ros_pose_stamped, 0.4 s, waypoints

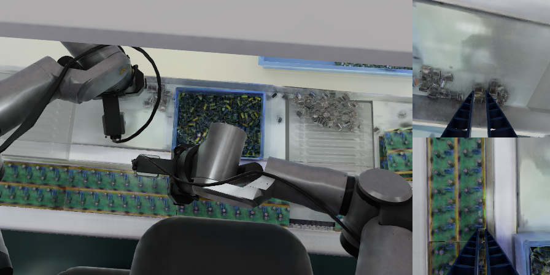R 259 64 6, 0 35 -94, 100 0 0, 9. L 432 195 31, 0 -1 -100, -18 98 -1, 17. Camera 129 -16 1127, 20 2 -98, 8 -100 0
right_pose: {position: {x: 0.2593, y: 0.0638, z: 0.0057}, orientation: {x: -0.697, y: -0.695, z: -0.124, w: 0.126}}
right_gripper: {position: 0.0087}
left_pose: {position: {x: 0.4321, y: 0.1949, z: 0.0312}, orientation: {x: 0.091, y: -0.996, z: 0.003, w: 0.000}}
left_gripper: {position: 0.0171}

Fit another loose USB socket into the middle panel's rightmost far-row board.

right_pose: {position: {x: 0.2594, y: 0.0646, z: 0.0052}, orientation: {x: -0.696, y: -0.696, z: -0.124, w: 0.126}}
right_gripper: {position: 0.0000}
left_pose: {position: {x: 0.4361, y: 0.1939, z: 0.0229}, orientation: {x: 0.098, y: -0.995, z: 0.000, w: 0.000}}
left_gripper: {position: 0.0167}
